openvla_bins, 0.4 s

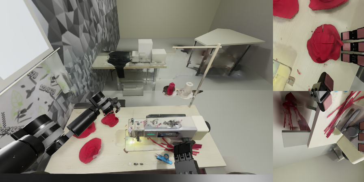R 298 448 660, -28 12 95, 69 -66 29, 106, tips -34 87 165, 41 198 217, 36 224 192, 34 245 163. L -199 187 994, 64 10 77, 72 -42 -55, 75, tips -27 -96 160, -11 -174 183, -14 -196 157, -17 -216 129. Base. Camera 884, -1 -73 -68

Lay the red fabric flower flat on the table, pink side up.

128 128 128 128 128 128 231 128 128 128 128 128 128 128 128 128 128 128 128 131 120 114 128 128 128 157 128 128 128 128 128 128 128 128 128 128 128 128 128 128 128
